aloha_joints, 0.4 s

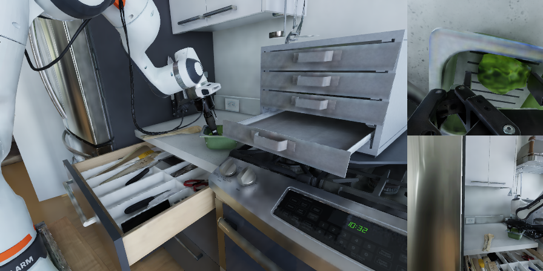R joints -14 23 24 -107 -33 136 71, 672 54 50, 20 -20 -96, 67 74 -2, 70. Camera 60 -500 339, 66 67 -33, 69 -72 -7
[-0.252, 0.405, 0.426, -1.871, -0.574, 2.372, 1.240, 0.79]

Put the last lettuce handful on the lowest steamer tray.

[-0.251, 0.410, 0.422, -1.875, -0.580, 2.403, 1.244, 0.80]
